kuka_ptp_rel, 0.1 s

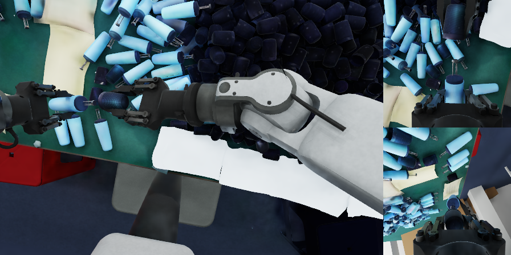R joints 44 56 -109 107 -81 -8 28, 336 126 252, -15 90 -41, -94 0 34, 36. L joints 93 45 -37 -130 -75 28 15, 311 224 200, 10 -19 -98, -96 -28 -4, 33. Camera 370 -25 721, -11 -3 -99, 20 -98 1

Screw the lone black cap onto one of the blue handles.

R: PTP_REL {A1 -0.24, A2 0.31, A3 0.10, A4 -0.09, A5 0.02, A6 -0.07, A7 -0.12}
R: GRIP(0.0)
L: PTP_REL {A1 -0.19, A2 0.50, A3 0.22, A4 0.25, A5 0.15, A6 -0.65, A7 0.75}
L: GRIP(0.0)
